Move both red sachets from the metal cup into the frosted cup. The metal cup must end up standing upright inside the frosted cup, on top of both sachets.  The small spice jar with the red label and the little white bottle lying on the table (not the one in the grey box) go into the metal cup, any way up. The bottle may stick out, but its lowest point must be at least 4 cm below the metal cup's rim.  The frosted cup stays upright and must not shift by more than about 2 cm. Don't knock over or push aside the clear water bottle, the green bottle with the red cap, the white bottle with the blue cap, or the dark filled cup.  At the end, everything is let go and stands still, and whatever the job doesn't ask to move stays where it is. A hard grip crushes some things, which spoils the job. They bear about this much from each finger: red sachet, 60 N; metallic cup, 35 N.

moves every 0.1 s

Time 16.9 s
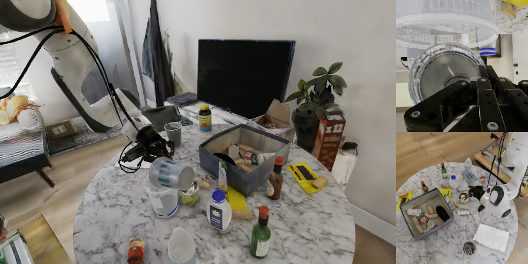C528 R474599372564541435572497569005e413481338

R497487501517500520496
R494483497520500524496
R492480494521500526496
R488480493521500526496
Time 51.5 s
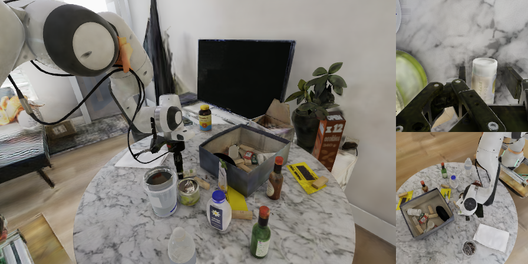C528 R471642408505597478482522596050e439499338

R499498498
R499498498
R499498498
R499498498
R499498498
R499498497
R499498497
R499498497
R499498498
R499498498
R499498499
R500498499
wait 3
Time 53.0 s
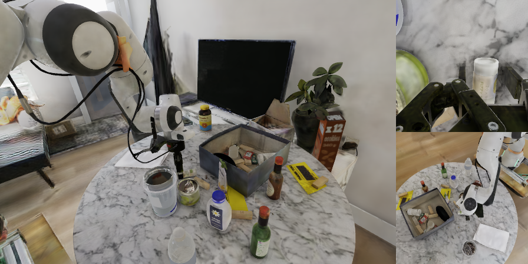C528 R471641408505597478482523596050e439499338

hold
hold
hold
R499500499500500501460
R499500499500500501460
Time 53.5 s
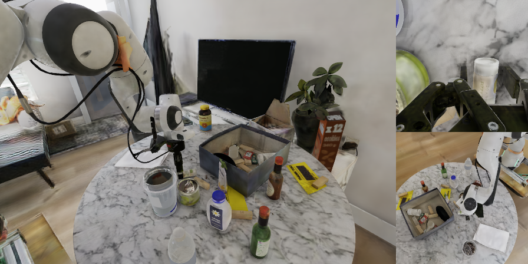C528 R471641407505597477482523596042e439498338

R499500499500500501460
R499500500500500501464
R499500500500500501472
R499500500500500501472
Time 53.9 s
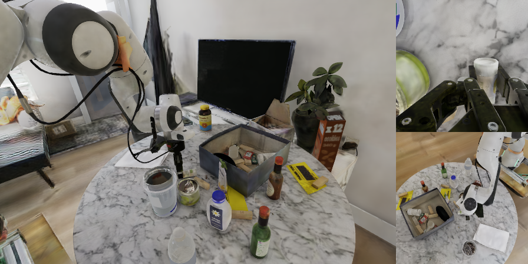C528 R471641407505597477482523596028e439498338

R499500500500500501472
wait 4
R499486501500500502490
R499473501500500504490
R497452495500500509490
R496437488500500514490
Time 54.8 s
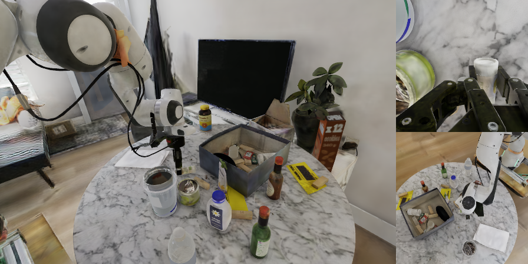C528 R470634407499597476481523595028e440495334

R492430476500499519490
R489430467499499522490
R486433461499499524490
R484436459499499525490
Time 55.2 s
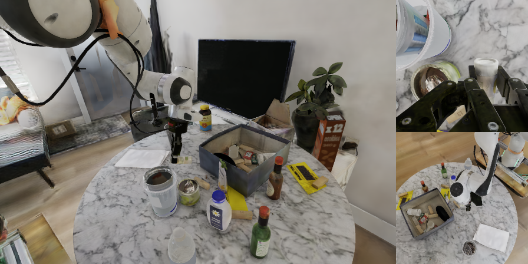C528 R467612398476594474476520595028e441484324

R482438460500499525490
R482439461500499525490e494476473
R483441462500499524490e493480477
R483442462500500524490
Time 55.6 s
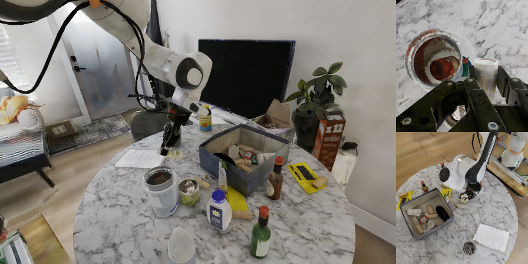C528 R461593385452583472470514594028e440477315

R484447460500500524490
R485451458500500525490
R486473458500501522490
R487492459501501519490
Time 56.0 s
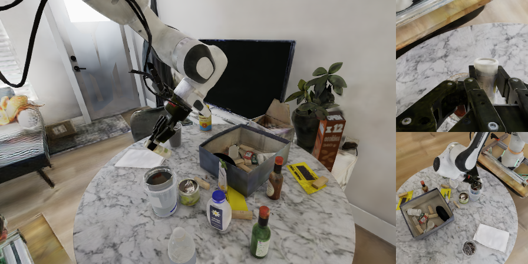C528 R456579371433568470466508594028e440474309

R488506466501501515490
R492524478501501509490
R498534491501502504490
R502540500
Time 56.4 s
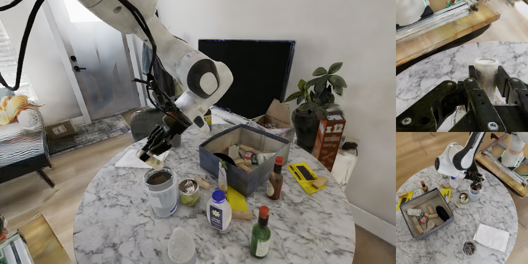C528 R452582362426559469465504594028e442475307

R506538505
R509537506
R512534505
R513532505501501497490
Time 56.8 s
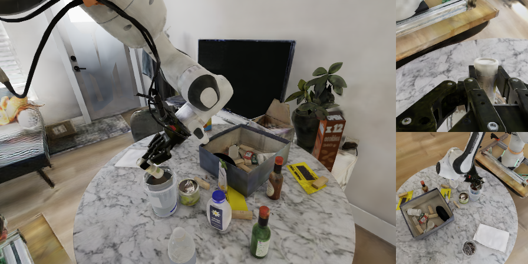C528 R451590363424558471466503594028e445478308

R513529504501500497490
R513527504500500496490
R513526504500500496490
R514525504500500495490
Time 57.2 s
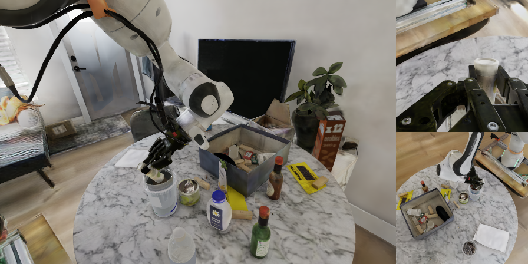C528 R450594362423557471467503594028e447480308

R514525504500500495490
R514525504500500495490
R514522505500500495490
R513519505500499496490
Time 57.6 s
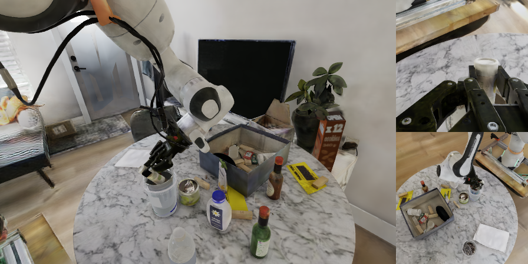C528 R451596362423557471467503594028e448481309

R513517505500499496490
R513515505500499495490
R514515505500500495490
R514514505500500495490
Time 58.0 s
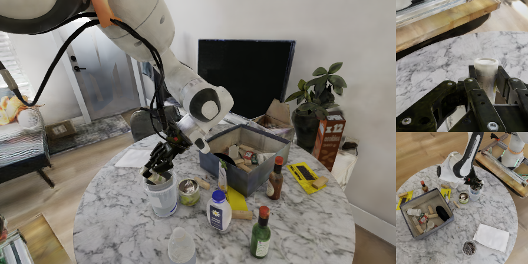C528 R451598362424559471467503594028e448481309

R512512505500500496490
R508508504
R505505503
R502502502
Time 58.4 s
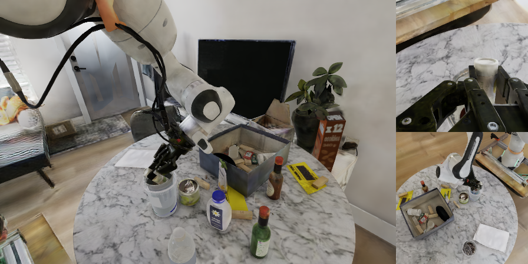C528 R454600364426561471466504594028e449482310

hold
hold
hold
hold
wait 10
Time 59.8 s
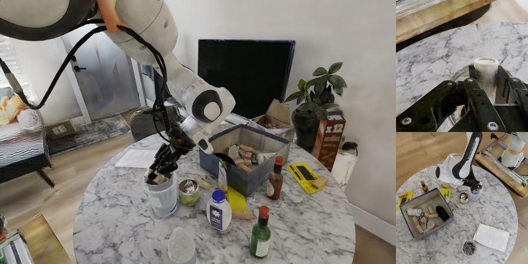C528 R454600364426561471467504594028e449483311

hold
hold
R504488501500500500527
R509477503500500500527
R515458505502500496527
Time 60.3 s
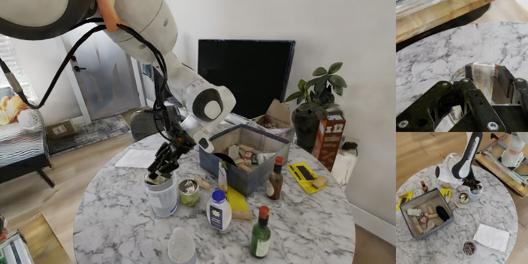C528 R455599364426561471467504594041e448482310

R518441506503499493519
R516431505506499487509
R511427503507500483500
R506427500508500481500
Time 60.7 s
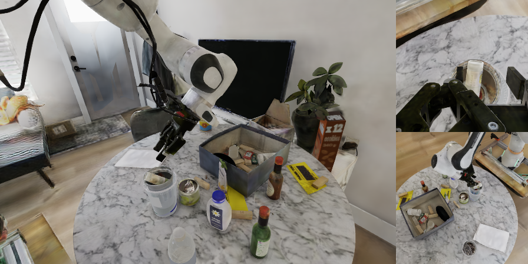C528 R462582368436572474466504594055e439473307

R501431496508500480500
R496454493506501486500
R494476493505501492500
R493495493503502497500
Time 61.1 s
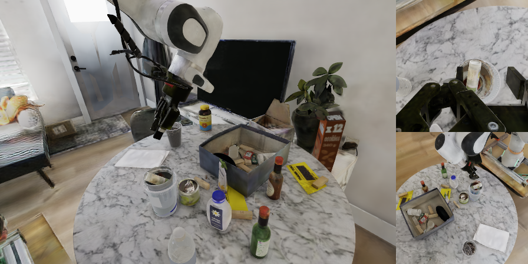C528 R463566367449583476465505594055e425463302

R495505496503502500500
R496507498503502502500
R497505500503502502500
R498501500503501502500
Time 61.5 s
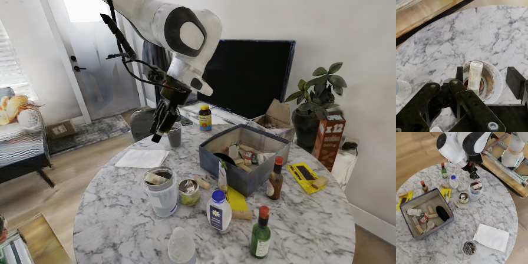C528 R462568366448582478468504595055e424463301

hold
R499498501
R499498501
hold
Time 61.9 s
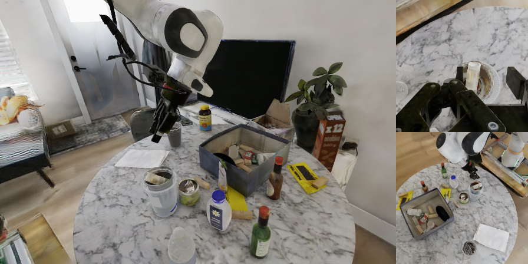C528 R462568367447582480468502595055e424463301

hold
hold
hold
hold
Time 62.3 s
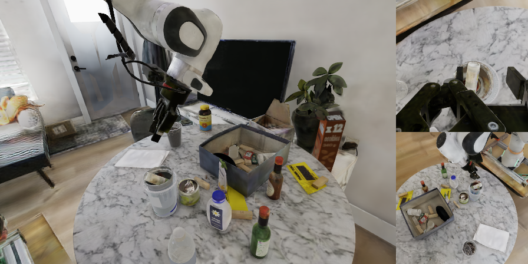C528 R462568367447582480467502594055e424462301

hold
hold
hold
hold
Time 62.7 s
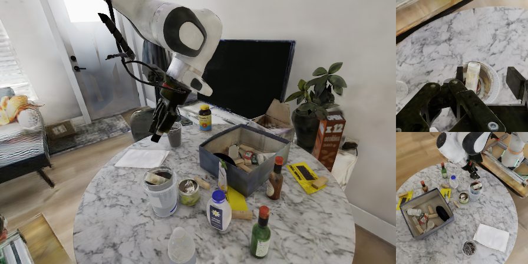C528 R462568367447582480467502594055e424462301

hold
hold
hold
hold
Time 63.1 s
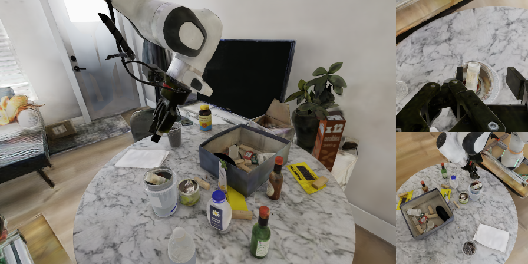C528 R462568367447582480467502594055e424462300

hold
hold
hold
hold
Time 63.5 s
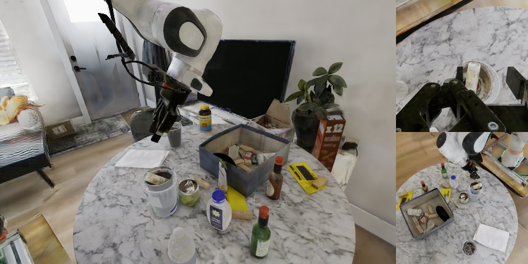C528 R462568367447582480467502594055e424462300

done
